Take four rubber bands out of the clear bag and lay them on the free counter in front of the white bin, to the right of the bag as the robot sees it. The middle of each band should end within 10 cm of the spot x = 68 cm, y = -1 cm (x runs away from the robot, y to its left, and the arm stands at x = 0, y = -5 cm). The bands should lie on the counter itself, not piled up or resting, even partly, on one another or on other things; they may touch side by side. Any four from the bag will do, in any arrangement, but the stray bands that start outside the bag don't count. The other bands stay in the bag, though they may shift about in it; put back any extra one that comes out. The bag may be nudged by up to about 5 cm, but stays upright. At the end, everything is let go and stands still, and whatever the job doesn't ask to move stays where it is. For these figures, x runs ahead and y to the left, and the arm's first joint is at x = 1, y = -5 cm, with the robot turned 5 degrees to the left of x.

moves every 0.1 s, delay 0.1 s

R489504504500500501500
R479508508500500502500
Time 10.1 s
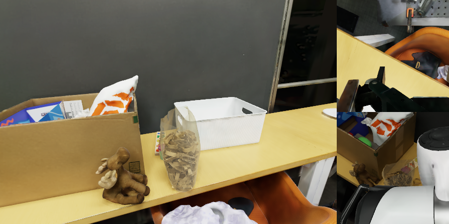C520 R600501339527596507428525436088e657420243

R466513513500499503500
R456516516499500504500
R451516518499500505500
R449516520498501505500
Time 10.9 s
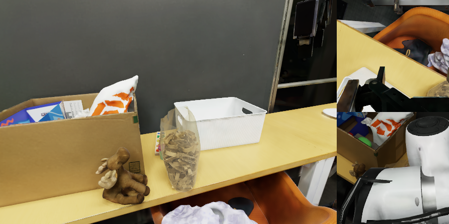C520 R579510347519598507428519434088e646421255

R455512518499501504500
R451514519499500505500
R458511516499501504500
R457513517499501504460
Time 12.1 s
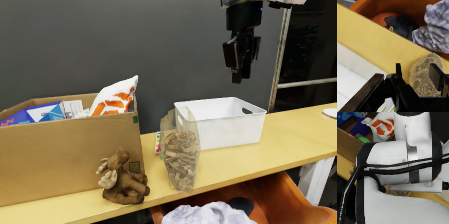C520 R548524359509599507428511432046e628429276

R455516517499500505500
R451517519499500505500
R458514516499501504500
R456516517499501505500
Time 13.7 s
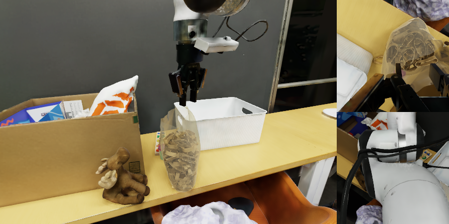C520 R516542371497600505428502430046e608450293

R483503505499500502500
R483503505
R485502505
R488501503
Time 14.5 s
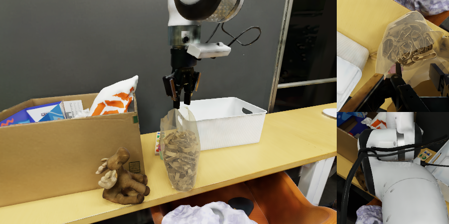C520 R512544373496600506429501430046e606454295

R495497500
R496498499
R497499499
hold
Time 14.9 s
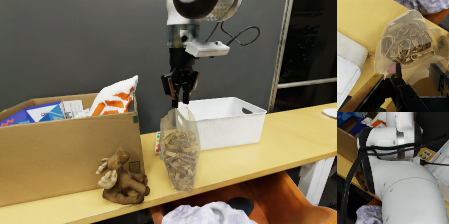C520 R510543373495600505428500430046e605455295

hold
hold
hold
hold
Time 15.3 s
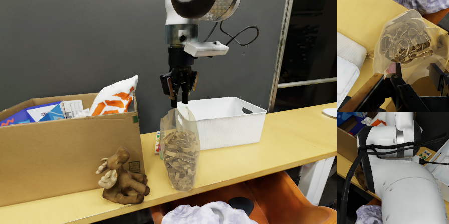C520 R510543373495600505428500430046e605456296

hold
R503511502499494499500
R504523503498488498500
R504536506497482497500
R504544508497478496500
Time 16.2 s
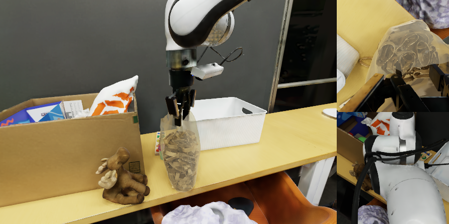C520 R512561373500600498445498417046e602464300

R498523509503496501500
R497518510503497501500
R498514509504497501500
R498512509504497501500
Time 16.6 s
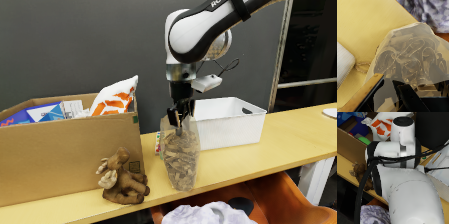C520 R512568373501600497446498416046e601468302

R498509509504497501500
R498507508503498501500
R498504508503498501500
R498502509504498501500
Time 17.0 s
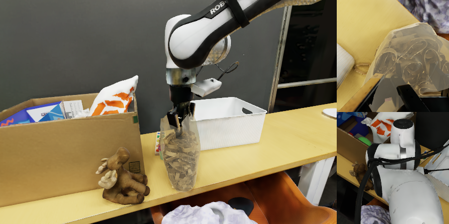C520 R512570373501600497446498416046e600469302

R498501508504498501460
R498500508504498501460
R499501506503498501460
R500501504501499501467
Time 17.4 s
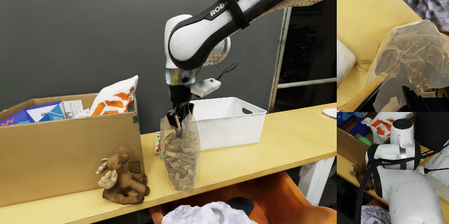C520 R512570375500600500447500415028e600470302

R501495502500499501472
R501489501500499500472
R501475500500500500472
R501463498
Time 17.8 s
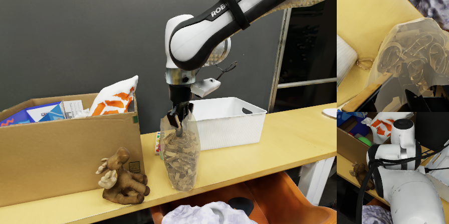C520 R511569376499600500448500415028e601469302

R501446496501500501490
R503435493502500501490
R505432491502500502490
R507436488502500502490
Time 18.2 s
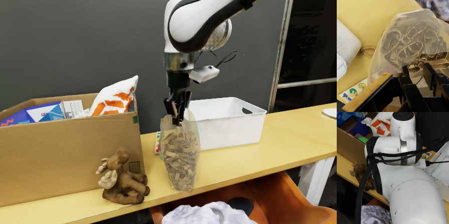C520 R508554378495600504448501415028e602464301

R511457486
R513477485
R514492486497501497490
R513500487497501497490
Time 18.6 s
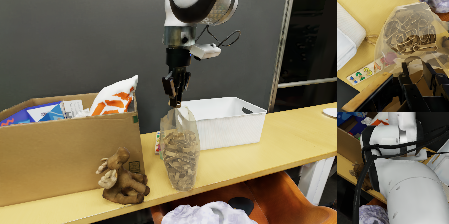C520 R507543378492599507448502414028e605458298

R512500489497501497490
R511498489497501498490
R509496491497501498490
R506495493
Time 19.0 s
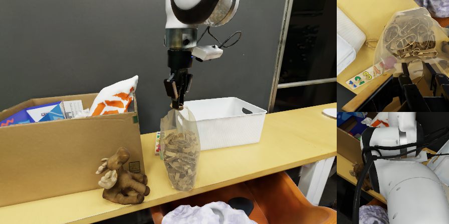C520 R510544376495600506448502414028e605457298

R503495495
R500498497
hold
R499502500
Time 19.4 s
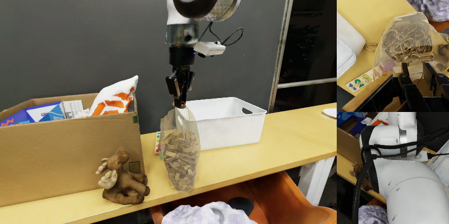C520 R511543374495600504448501415028e606456297

R499502501
R499502502
R499501502
R499501502
R498501502
R498501502
R498501502
R498501502
R498501502
R498501501
R498501501
R498501501
R498501501
R498500501
R498500501
R498500501
R498499501
R512499503501498500490
R526499504501497500490
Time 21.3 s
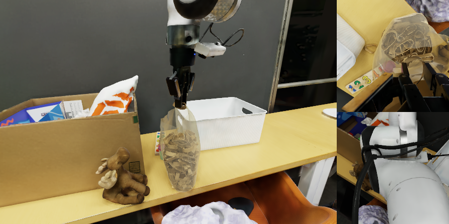C520 R511543375495600504448501415028e607455297

R541500505500495499490
R553500502499493499490
R559498500499492499490
R559504496499490499490
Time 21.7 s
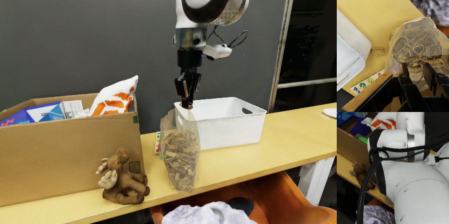C520 R520545379495600504450501413028e610453298

R557511492499489498490
R555518489498489498490
R541515487498491499490
R532522487498491499490
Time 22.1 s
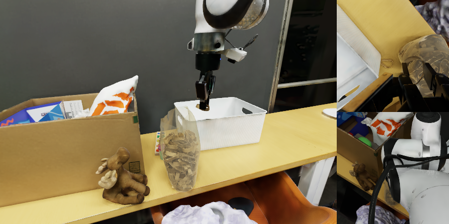C520 R534550381497600503456501410028e616448298

R526528488499491499490
R523536488499490499490
R519529490499492499490
R516534493500492499490
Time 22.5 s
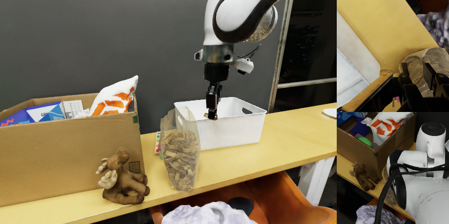C520 R539559379498600501461500408028e617448299

R512538495500491499490
R511544496500490499490
R510536497500492499490
R510538499500492498490
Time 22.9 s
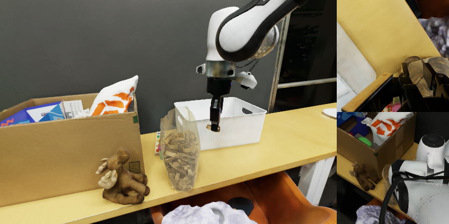C520 R541570378498600500466499406028e617451301

R510540500501491498490
R509544500501490498490
R507535500501492499490
R507537500501493499490
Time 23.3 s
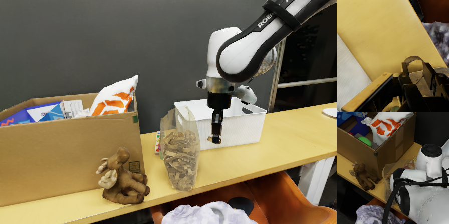C520 R542582378499600499470499405028e615456304

R506538501501493499490
R505537502501493499490
R504539502501494499490
R503537503501495499490
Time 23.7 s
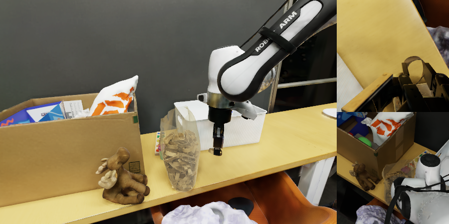C520 R544593377499600499473499404028e613462307

R502532503501495499490
R501527503501495499490
R500522503502495499490
R499517503502496500490
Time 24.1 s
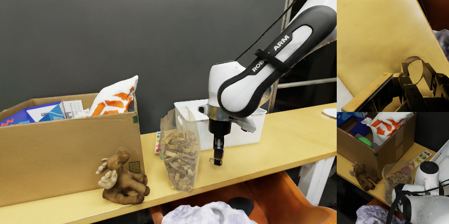C520 R544602377499600498473498404028e612467310

R500514503502496499490
R500509503502496499490
R500507502502496499490
R500507502501496499490
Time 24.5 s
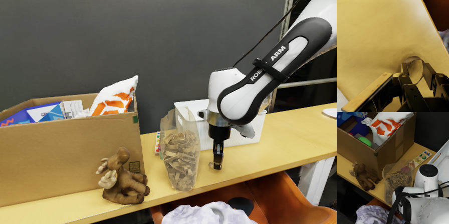C520 R544606378499600499473499404028e611470311

R500508501501496499490
R501508502501496499490
R501508501501496499490
R501506502502496499490
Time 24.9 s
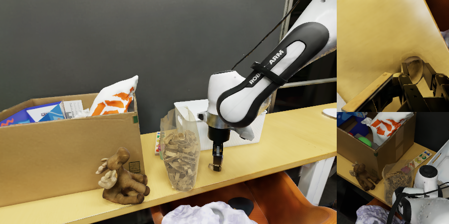C520 R544608378499600498473498404028e610471311

R500503502502496499490
R500501501502496499514
R500501501502496499511
R501501501502496500511
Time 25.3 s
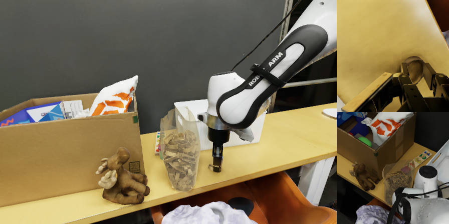C520 R544608378499600499473498404034e610472311

R501501501502496500505
R501501500501497500500
R502500499
R502500499
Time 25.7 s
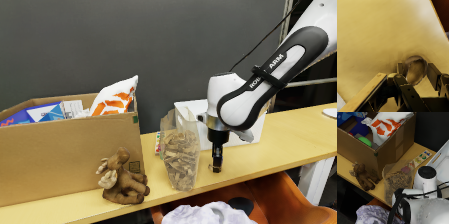C520 R544609378500600500476500403039e610472311

hold
R501499499
R501499499
R501499499
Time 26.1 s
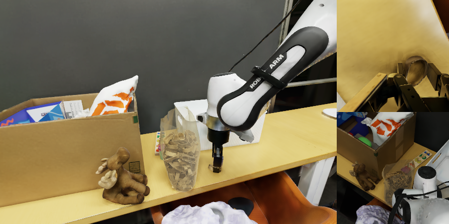C520 R544609379500600500477500403039e610472312

R501499499
R501499499
R501499498
R500499498
R500499498
R499498498
R500498498
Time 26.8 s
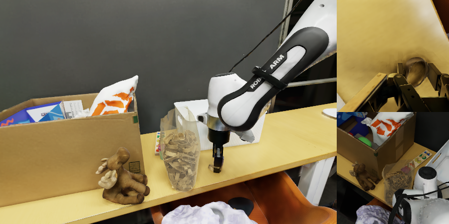C520 R544609378500600500477500403039e610472312

R500498499
hold
hold
hold
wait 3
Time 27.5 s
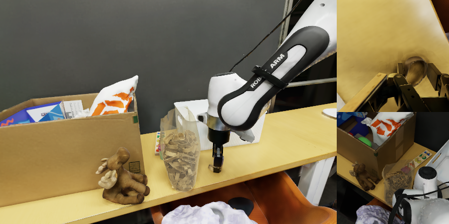C520 R544609378499600500477500403039e611472312

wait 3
R500492500
R500484500
R500467500
R501453499
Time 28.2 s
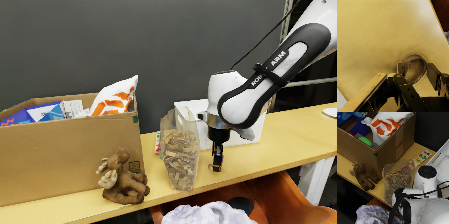C520 R543606379499600501477501403039e611469311

R502442497499504499500
R504436495498508498500
R504434493497516498500
R503436491497523499500
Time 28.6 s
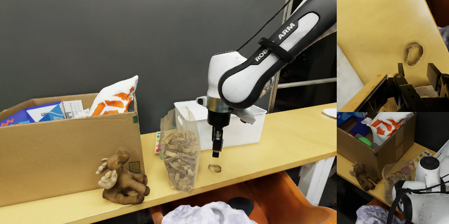C520 R543588381499600502473502404039e614460307

R502438490497527500500
R501439490497528500500
R500440490497529500489
R499440491498529500489
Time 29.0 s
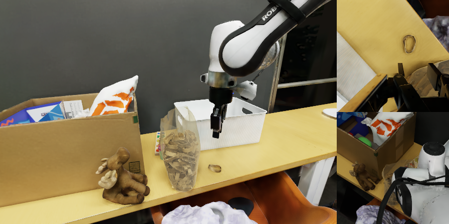C520 R543569380498600502450501413037e617451301

R496444492498530500491
R493447492498530499500
R487453493497530499500
R480457495497529500500
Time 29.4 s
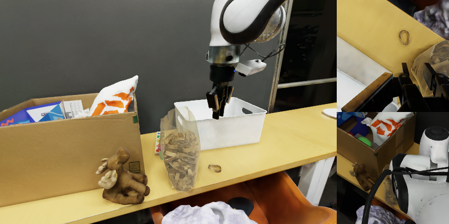C520 R543553379498600503429501430028e619444296

R471464497498529500500
R464471499498529500500
R455481500498529500500
R448489501497528501500
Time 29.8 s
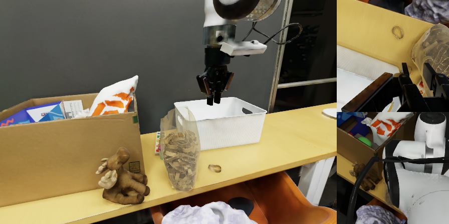C520 R536542378498600503413500451028e617444293

R455498503497522501500
R452508505497522500500
R450513507497523500500
R457512507497519500500
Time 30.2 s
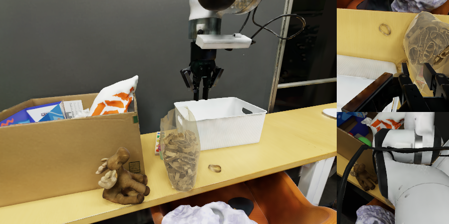C520 R525540378498600503404499471028e611449294

R456518506500518500500
R456523506503518500500
R463534507507514501500
R469543508512509501500
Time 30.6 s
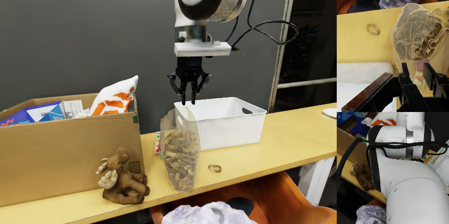C520 R515545378497600505401498486028e605456296

R478541509512505500500
R487540507511503499500
R493535506509503499500
R496530506509503500500
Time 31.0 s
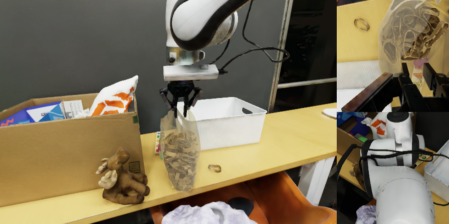C520 R510557380497599516401499488028e601460295

R497521504507503500500
R497518502505502500500
R496516501503502500500
R495515502
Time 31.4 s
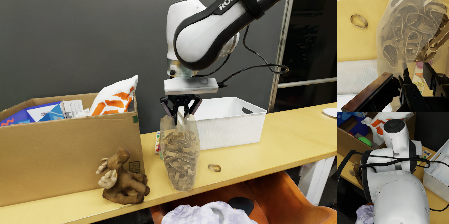C520 R511563381496598520401499489028e600461295

R495515502
R495514502
R494515502
R494515502
